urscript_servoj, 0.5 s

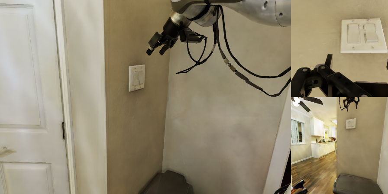R joints 1 -10 -8 -96 16 123 -26, 634 -38 628, 62 18 -76, -27 96 1, 87. Camera -43 476 663, 79 -55 -27, -57 -82 2
servoj([0.0147, -0.1768, -0.1467, -1.6796, 0.2791, 2.1393, -0.4620])
rq_move(1)

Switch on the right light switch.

servoj([0.0088, -0.2016, -0.1466, -1.7017, 0.2483, 2.1302, -0.4459])
rq_move(2)
